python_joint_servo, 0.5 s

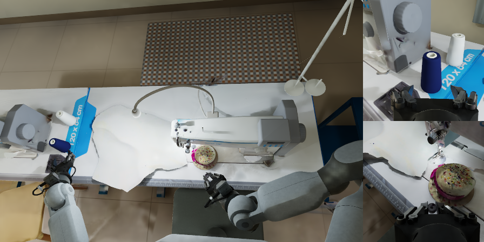R joints 5 57 -97 125 87 1 59, 295 47 45, 47 44 -77, 68 -73 0, 18. L joints 84 -56 -67 -82 -41 23 -3, 369 744 72, 69 53 -50, 61 -79 1, 79. Camera 152 1 1074, 36 15 -92, 5 -99 -14
right.servo_j([0.084, 1.001, -1.702, 2.175, 1.513, 0.010, 1.021])
right.gripper.move(0.018)
left.servo_j([1.469, -0.978, -1.161, -1.438, -0.709, 0.403, -0.060])
left.gripper.move(0.079)

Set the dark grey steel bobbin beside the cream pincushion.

right.servo_j([0.015, 1.274, -1.587, 1.945, 1.626, -0.042, 1.026])
right.gripper.move(0.004)
left.servo_j([1.471, -0.977, -1.158, -1.438, -0.715, 0.401, -0.065])
left.gripper.move(0.081)
